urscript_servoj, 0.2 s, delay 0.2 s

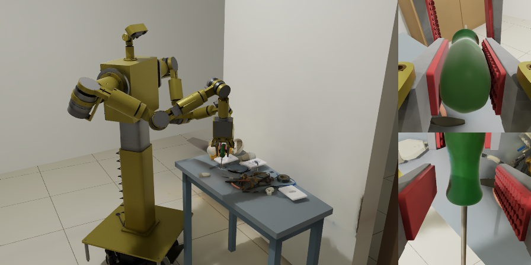R joints -31 110 -129 56 38 -104 128, 527 -72 156, -7 25 -97, 97 23 -1, 44. L joints -105 -109 106 -93 -50 71 66, 518 -34 160, 22 -94 -26, -97 -19 -11, 24. Camera 995 -1674 873, -32 88 -34, 94 35 0
servoj([-0.5405, 1.9142, -2.2438, 0.9747, 0.6718, -1.8081, 2.2306]) # right
rq_move(121) # right
servoj([-1.8350, -1.8964, 1.8510, -1.6198, -0.8702, 1.2441, 1.1566]) # left
rq_move(180) # left

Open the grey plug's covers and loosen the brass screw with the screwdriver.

servoj([-0.5009, 1.9086, -2.2273, 0.9750, 0.6951, -1.8439, 2.2248]) # right
rq_move(116) # right
rq_move(255) # left
